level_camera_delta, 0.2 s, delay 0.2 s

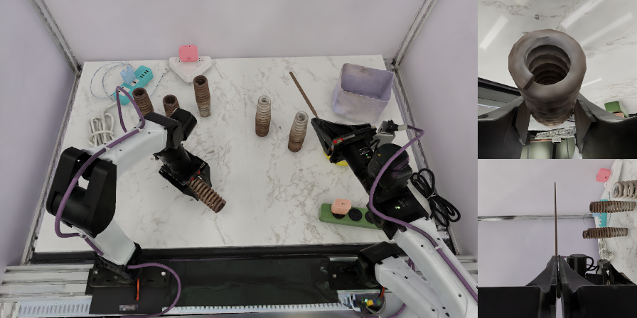R 175 634 453, -37 1 93, 1 100 -1, 3. L -113 865 398, 21 97 -11, 66 -6 75, 47. Camera 936, -1 87 49, 100 1 0

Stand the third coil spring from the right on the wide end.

R500500500500500500497 L522448535545533505455
